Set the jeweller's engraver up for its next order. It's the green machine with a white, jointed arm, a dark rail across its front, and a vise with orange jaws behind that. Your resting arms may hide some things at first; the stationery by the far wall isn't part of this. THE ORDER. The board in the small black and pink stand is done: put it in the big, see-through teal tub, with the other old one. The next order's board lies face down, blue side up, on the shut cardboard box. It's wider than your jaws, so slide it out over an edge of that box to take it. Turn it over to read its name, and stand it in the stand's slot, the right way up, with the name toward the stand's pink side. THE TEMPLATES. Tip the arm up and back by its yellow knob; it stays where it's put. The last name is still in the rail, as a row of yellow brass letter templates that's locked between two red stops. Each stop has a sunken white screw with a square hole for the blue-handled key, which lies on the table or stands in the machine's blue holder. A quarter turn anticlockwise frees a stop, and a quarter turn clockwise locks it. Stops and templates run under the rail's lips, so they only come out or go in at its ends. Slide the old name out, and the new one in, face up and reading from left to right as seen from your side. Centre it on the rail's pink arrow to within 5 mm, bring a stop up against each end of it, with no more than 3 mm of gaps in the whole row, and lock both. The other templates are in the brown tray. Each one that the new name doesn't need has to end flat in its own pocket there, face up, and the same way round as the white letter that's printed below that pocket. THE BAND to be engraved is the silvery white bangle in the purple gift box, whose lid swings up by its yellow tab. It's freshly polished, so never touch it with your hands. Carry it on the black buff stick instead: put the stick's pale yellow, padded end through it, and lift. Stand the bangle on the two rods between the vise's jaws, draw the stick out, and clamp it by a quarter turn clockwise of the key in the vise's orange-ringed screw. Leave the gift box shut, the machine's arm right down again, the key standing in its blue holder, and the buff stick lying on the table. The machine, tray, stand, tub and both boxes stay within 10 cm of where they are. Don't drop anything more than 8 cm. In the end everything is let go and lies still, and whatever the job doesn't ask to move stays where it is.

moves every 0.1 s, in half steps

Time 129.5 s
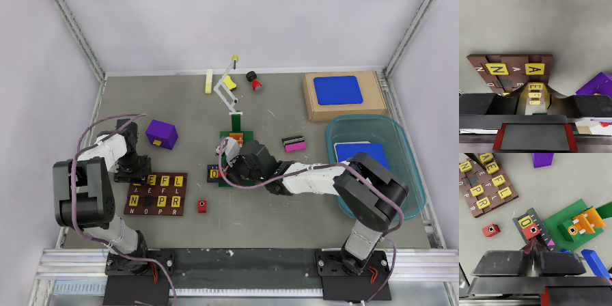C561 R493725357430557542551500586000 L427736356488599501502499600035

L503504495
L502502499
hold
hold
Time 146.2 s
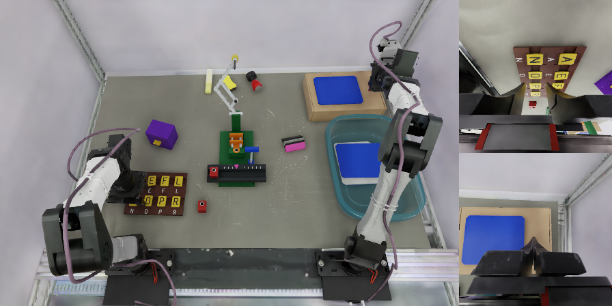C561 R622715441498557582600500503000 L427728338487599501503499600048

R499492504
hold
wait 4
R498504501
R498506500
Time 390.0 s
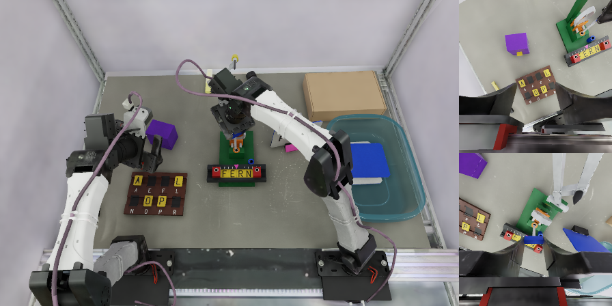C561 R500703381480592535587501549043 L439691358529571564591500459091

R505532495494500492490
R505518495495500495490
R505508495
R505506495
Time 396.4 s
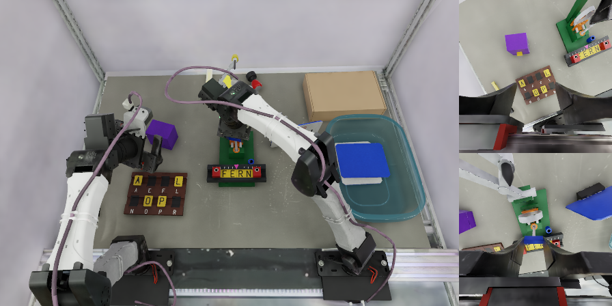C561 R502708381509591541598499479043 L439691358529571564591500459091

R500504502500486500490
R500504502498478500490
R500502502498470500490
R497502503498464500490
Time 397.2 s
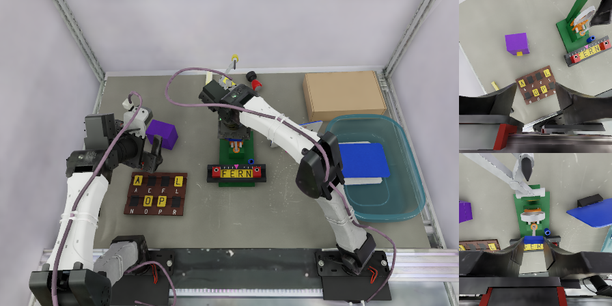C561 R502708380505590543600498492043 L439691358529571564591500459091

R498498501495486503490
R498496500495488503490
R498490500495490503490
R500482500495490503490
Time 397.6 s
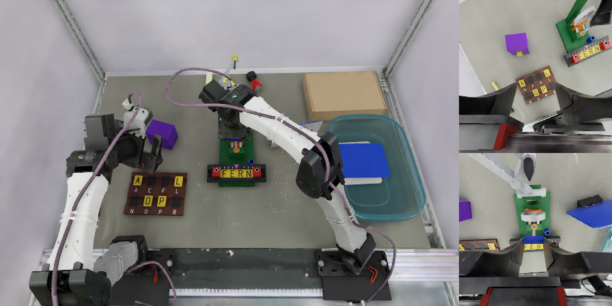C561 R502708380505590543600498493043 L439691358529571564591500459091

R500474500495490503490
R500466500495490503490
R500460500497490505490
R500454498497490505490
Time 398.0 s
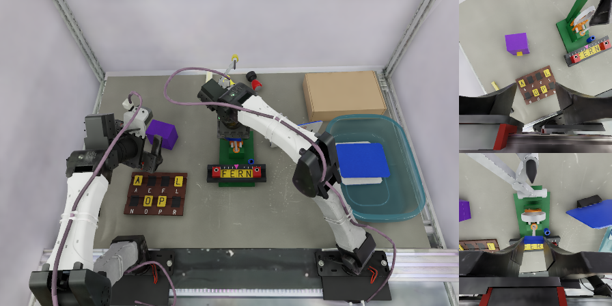C561 R501708381506591542600496494043 L439691358529571564591500459091

R500452498499490506490
R500452498498490508490
R502456499498490508490
R502456499500490508490
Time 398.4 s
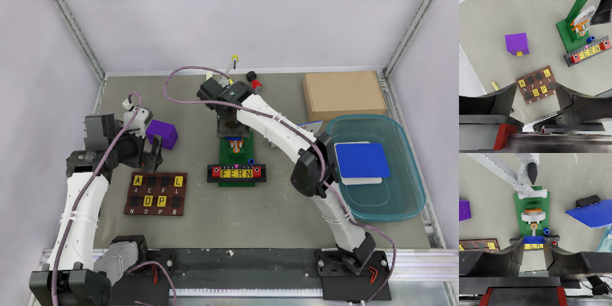C561 R501707381506591541600496494043 L439691358529571564591500459091

R500458500500490508490
R500458500500490508490
R500460500500492508490
R500470500500494508490
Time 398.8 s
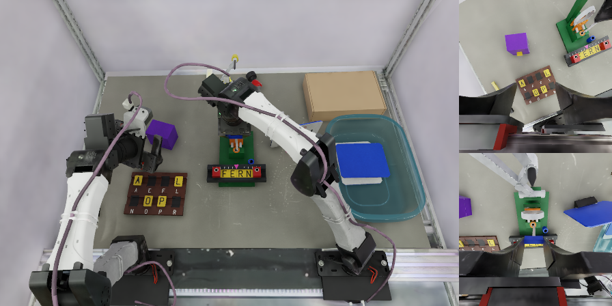C561 R502704380505591540600496497043 L439691358529571564591500459091

R496480499502498507490
R494484499502498507490
R494484500505500505490
R496484501505500505490
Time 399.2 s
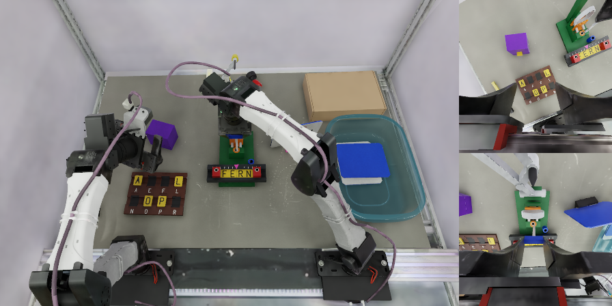C561 R502704380503592539600497498043 L439691358529571564591500459091

R496486501505502505490
R495488503505502503490
R495492503
R495500505
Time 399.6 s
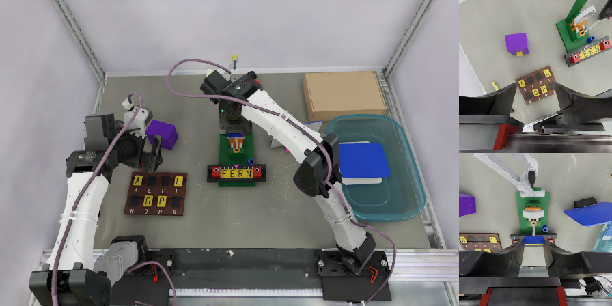C561 R502702380502591541600499498043 L439691358529571564591500459091

R499504506
R499504504
R500504502
R501504502
R501504502
R501504502
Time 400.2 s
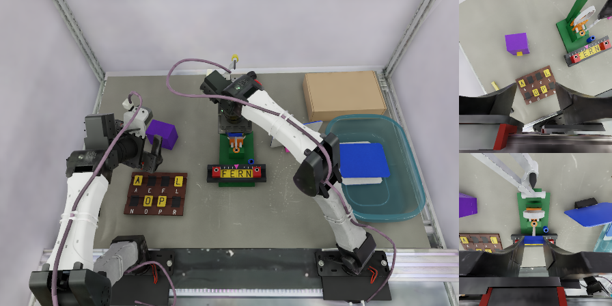C561 R502702381501591541600499498043 L439691358529571564591500459091

R501504502
R502504500
hold
hold
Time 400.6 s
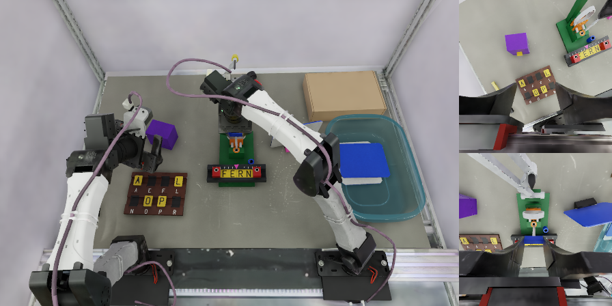C561 R502702381502591542600499497043 L439691358529571564591500459091

hold
R499502496
R500500494
R499494479
R499486465
R496480451498492500490
R491464444501484502490
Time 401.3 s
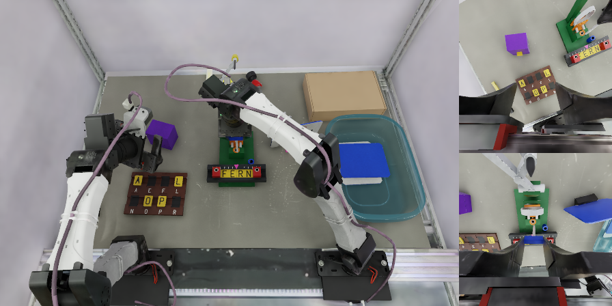C561 R502703377504592540600497498043 L439691358529571564591500459091

R482458450503462505490
R475460461503442505490
R465470468503422505490
R456482468501410504490
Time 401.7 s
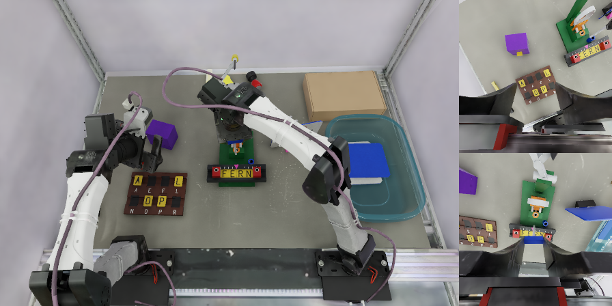C561 R500699372495591541598497519043 L439691358529571564591500459091

R451488465499402504490
R447484464500396506490
R445478464500394506490
R448478460500392508490
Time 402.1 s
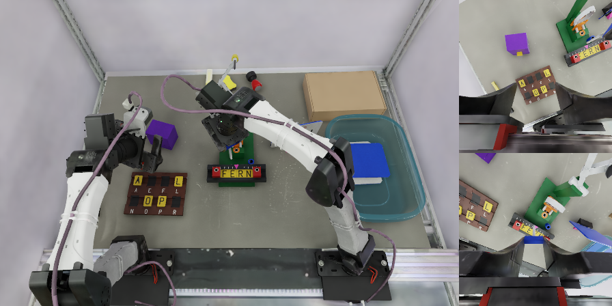C561 R495699368480592534582497558043 L439691358529571564591500459091

R447476458500392508490
R447474458502392509490
R446472460501392511490
R444472459501394511490
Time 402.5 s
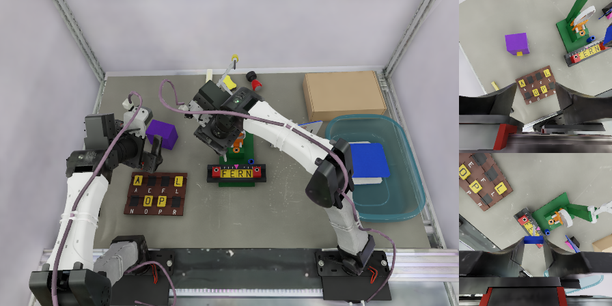C561 R490696364466591523549497587043 L439691358529571564591500459091

R452482461498404508490
R461502459496416501490
R472530462491436496490
R480542466489456495490
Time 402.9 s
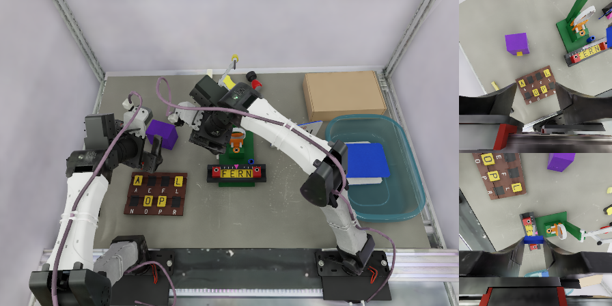C561 R486693362458590513519495598043 L439691358529571564591500459091

R485540471488470497490
R485538476490480499490
R485542478489484501490
R485540480491486502490
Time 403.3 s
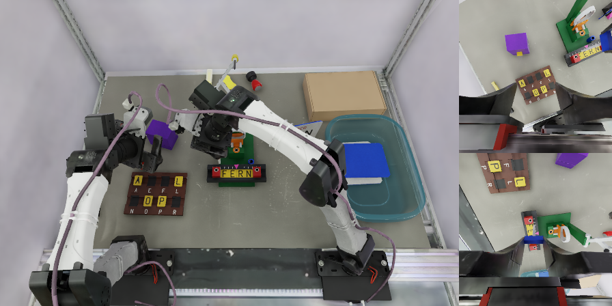C561 R487698361461592508513496599043 L439691358529571564591500459091

R479526484492486506490
R477510486496488509490
R477502486496488509490
R479502484496488509490
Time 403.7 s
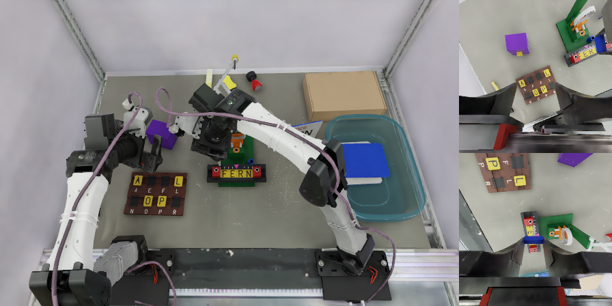C561 R486700361461592508512497599043 L439691358529571564591500459091

R482500483494488507490
R484500483494488507490
R484500483494490507490
R485500484494490507490
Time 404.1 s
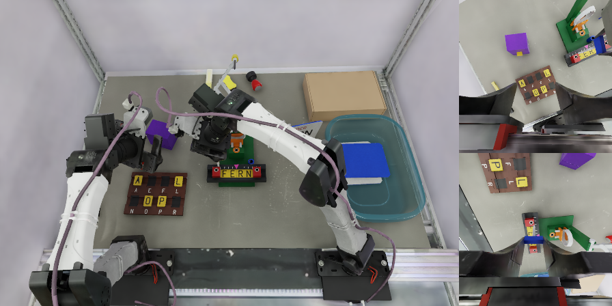C561 R486700360460591506510498599043 L439691358529571564591500459091

R488500489497494505490
R492500492497496503490
R497502497
hold
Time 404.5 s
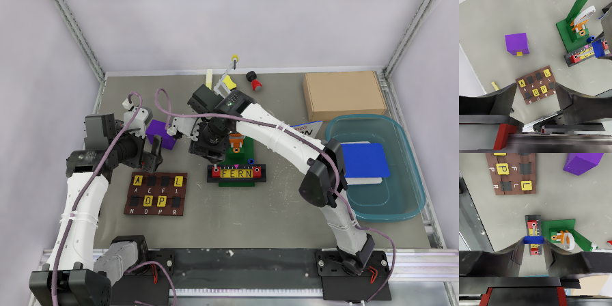C561 R484700359457590503507500600043 L439691358529571564591500459091

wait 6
R503504503
R503508505
R503508503
R503506503
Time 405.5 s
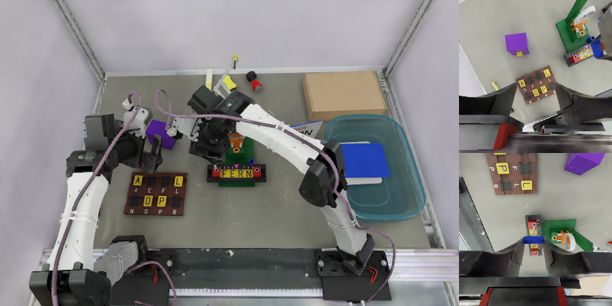C561 R484701359458591503507500600043 L439691358529571564591500459091

R503502505
R501498504
R503498505
R503498505
R503498505
R503498503
hold
hold
R503500503
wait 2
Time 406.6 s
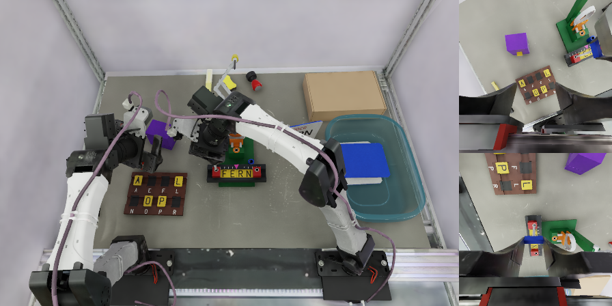C561 R484702359458591503507500600043 L439691358529571564591500459091

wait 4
R501500502
hold
hold
R501498502
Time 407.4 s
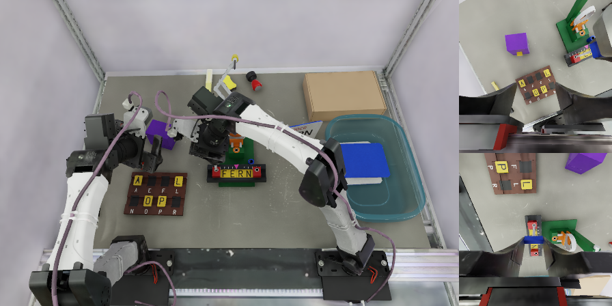C561 R484702359458591503507500600043 L439691358529571564591500459091

R501496502
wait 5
R500496498
R501494496
R499494496
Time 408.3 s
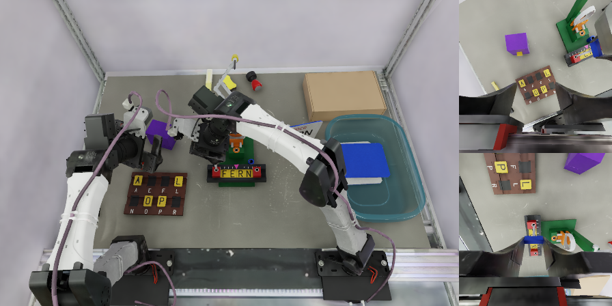C561 R484702359458591503507500600043 L439691358529571564591500459091

R499496496
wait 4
R500504498
R500506500
R500508500
R500510500499500498490
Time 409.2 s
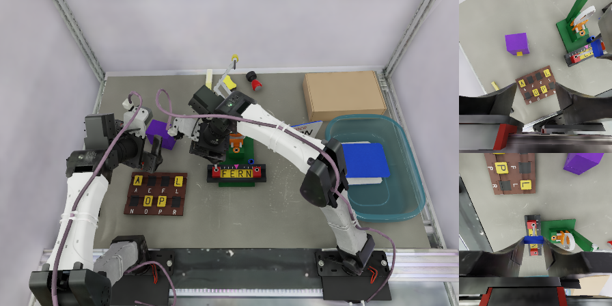C561 R484701359458590504507499600043 L439691358529571564591500459091

R500514500
R500514500
R500516500497500497490
R498518501
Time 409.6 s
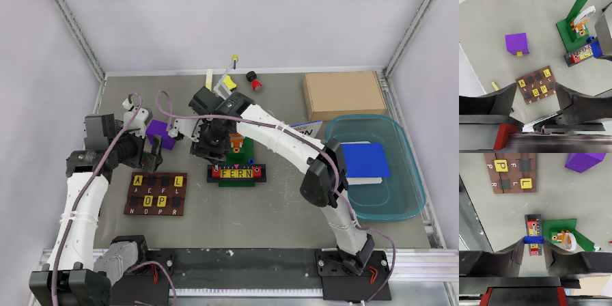C561 R485702359458591503507500600043 L439691358529571564591500459091

R498518501497500497490
R496522501
R496526501495500495490
R496526501495500495490
R496528501495500495490
R496528501495500495490
R496528501495500495490
R496528501495500495490
R495528503495500495490
R495526503495500495490
R498524501
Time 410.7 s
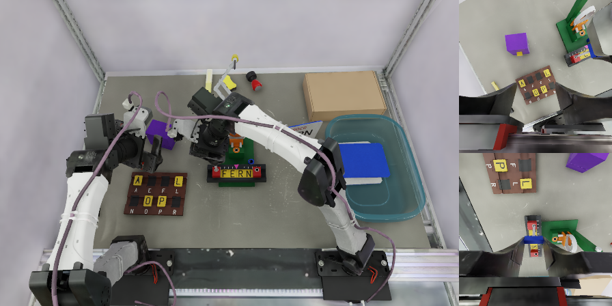C561 R484705359459591502507501600043 L439691358529571564591500459091

R500516498
R502504499
hold
R504502499
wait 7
R502502499
R502504499500500500490
R502508499501502502490
R504512499503502505490
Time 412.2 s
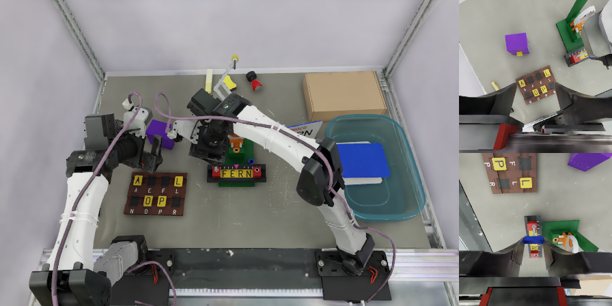C561 R484705359459591502507501600043 L439691358529571564591500459091

R502512499503502505490
R500514500
R500514500
R500512500
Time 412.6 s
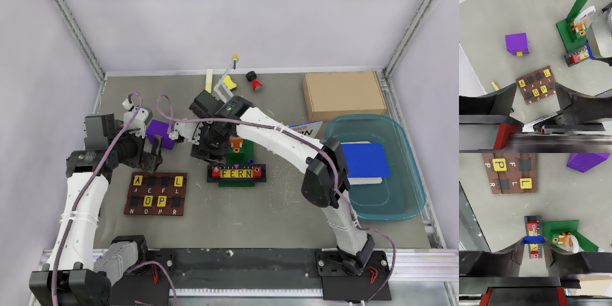C561 R484705359458591503507500600043 L439691358529571564591500459091

R498514500500504502490
R500514500500506502490
R498512501498514501490
R498512501498522501490
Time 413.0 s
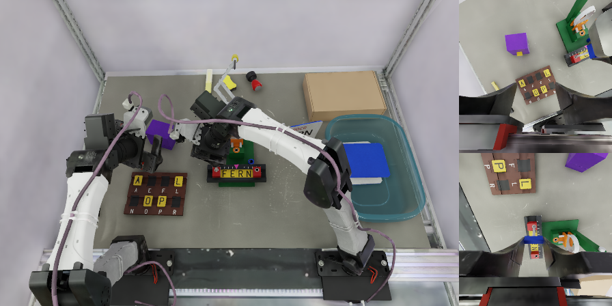C561 R484705359457590505510500600043 L439691358529571564591500459091

R498514501498528500490
R500514502498532500490
R499512504498536500490
R500512502498536500490
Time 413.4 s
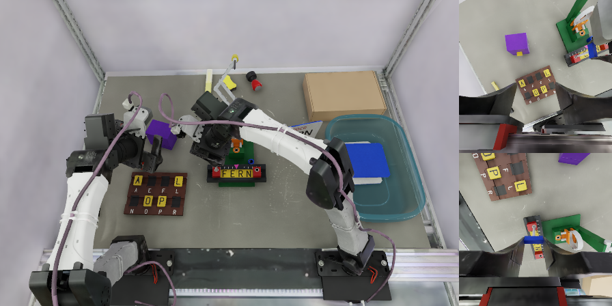C561 R485705359457590509523501597043 L439691358529571564591500459091

R500512502498538500490
R500514502500538500490
R500512502500538500490
R500512502500538498490
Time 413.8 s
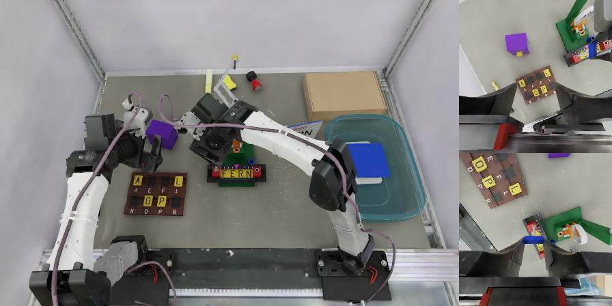C561 R485705360458589516539502592043 L439691358529571564591500459091

R500514502499538498490
R500514502499538498490
R500514502498538500490
R500512502500538500490
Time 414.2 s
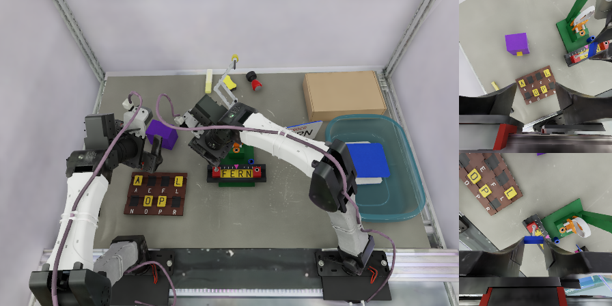C561 R485705360461590522553503585043 L439691358529571564591500459091

R500512502500538500490
R500512502500536498490
R500514502500536498490
R500512502500538500490
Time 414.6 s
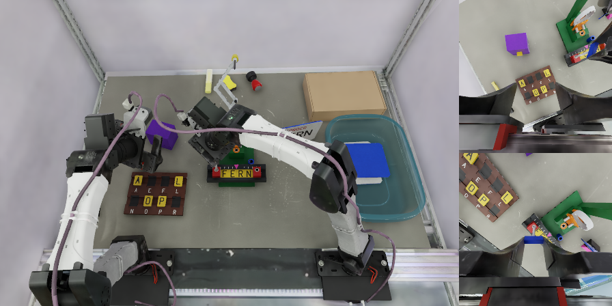C561 R485705360465590527566503575043 L439691358529571564591500459091

R500512502500538500490
R500514502500538500490
R500514502500538500490
R500514502500538500490
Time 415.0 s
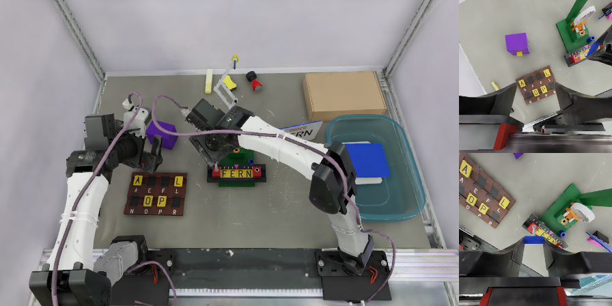C561 R485705360469590532576503565043 L439691358529571564591500459091

R500512502498538500490
R500512502498540500490
R500512502498540500490
R500512502499538498490
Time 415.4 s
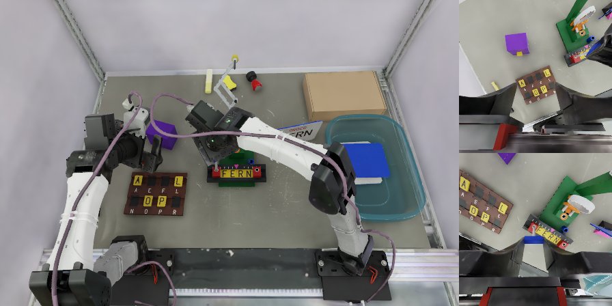C561 R486705361474589536587505550043 L439691358529571564591500459091

R498512501499538498490
R498512501499538498490
R500512502499538498490
R500512502499538498490
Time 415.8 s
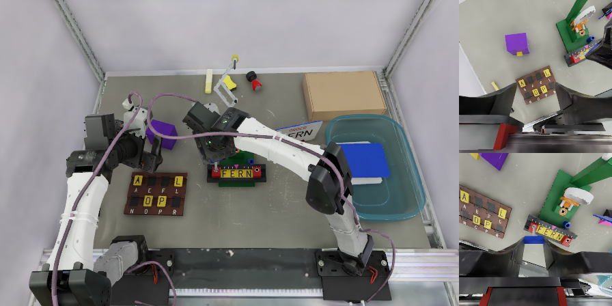C561 R486705361480590539593505536043 L439691358529571564591500459091

R500512502499538498490
R500512502499540498490
R501512502499540498490
R501512502499540498490
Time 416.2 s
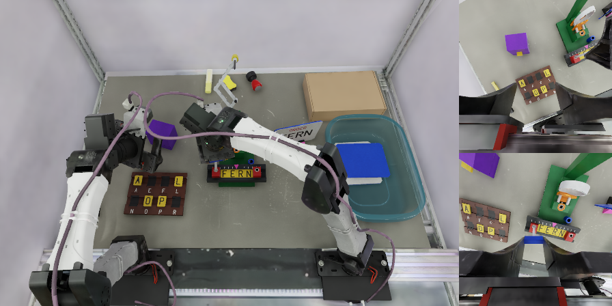C561 R486705361486590541598506520043 L439691358529571564591500459091

R501512502498540500490
R501512502500540500490
R500512500500540498490
R500512502500540498490
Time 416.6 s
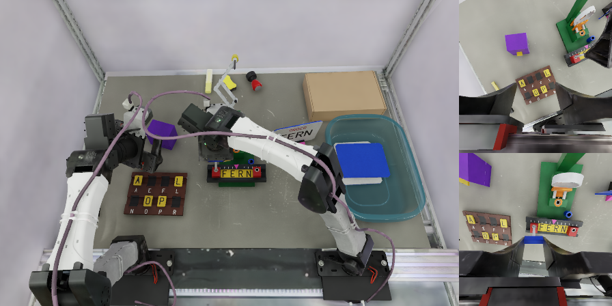C561 R486705361493590542600506504043 L439691358529571564591500459091

R500512502499540498490
R500514502499540498490
R500514502498538500490
R500512500500536500490
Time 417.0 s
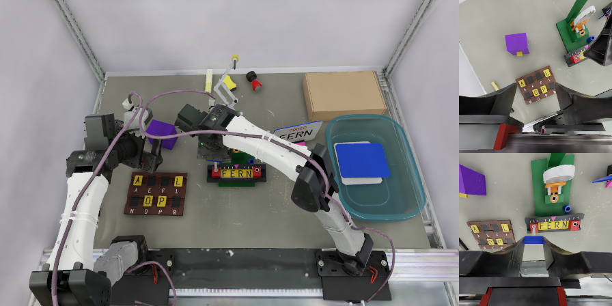C561 R487705361499591542599506488043 L439691358529571564591500459091

R500514500500530498490
R498514500500522498490
R498512501500516498490
R498514501500510498490
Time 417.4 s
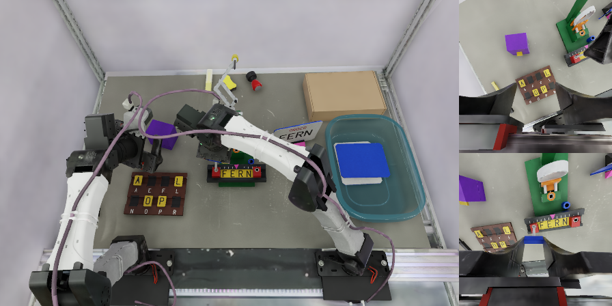C561 R487705361502591541598507479043 L439691358529571564591500459091

R496514501501508496490
R496514501501506496490
R496512501501506496490
R498512501
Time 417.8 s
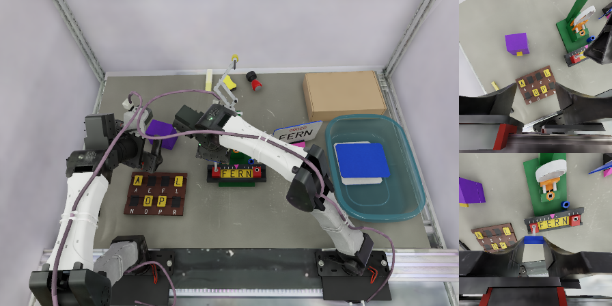C561 R487705361504591542597506477043 L439691358529571564591500459091

R498512501
R498512501
R498512501
R498512501
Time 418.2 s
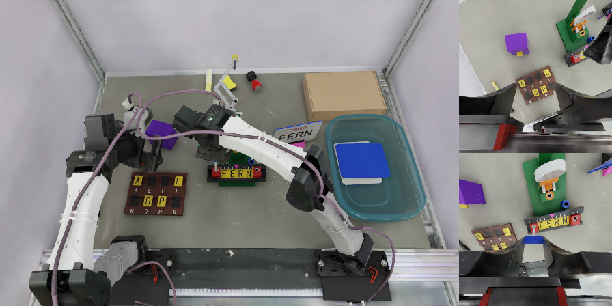C561 R487705361505591542597506476043 L439691358529571564591500459091

R498512501
R498512501
R498512501
R498512501500496500490
R498512501500494500490
R498512501500486498490
R495510503500476498490
R495508503500468498490
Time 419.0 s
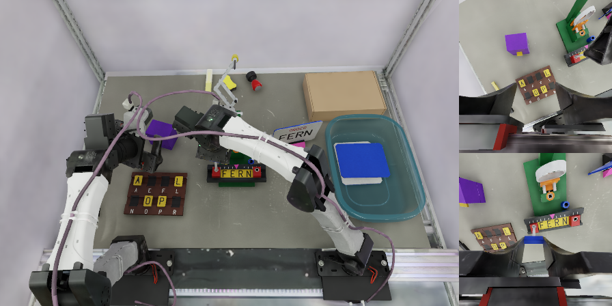C561 R487705361504590542598506479043 L439691358529571564591500459091

R495508503500464498490
R495508503500468498490
R495508503500474500490
R496508501498480500490
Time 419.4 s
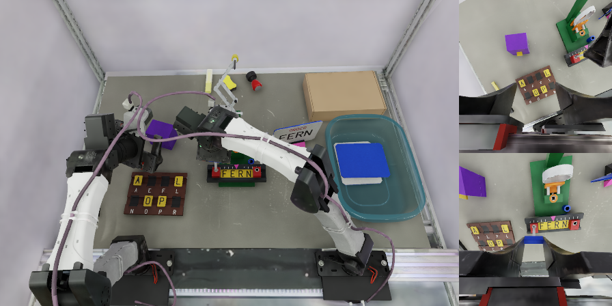C561 R487705361500590544599505489043 L439691358529571564591500459091

R498508501498484500490
R498504501498486500490
R498502501498488500490
R498494501498490500490
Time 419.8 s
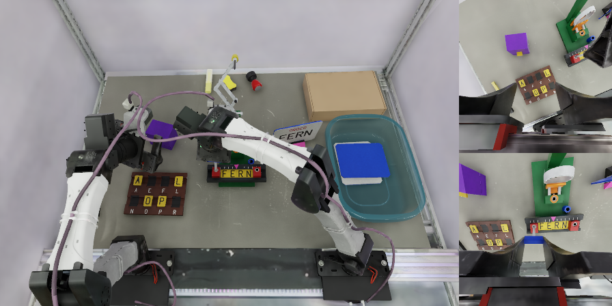C561 R486705361500590544599505491043 L439691358529571564591500459091

R500484502498490501490
R500474502498490501490
R500462502498490501490
R500452500500490502490
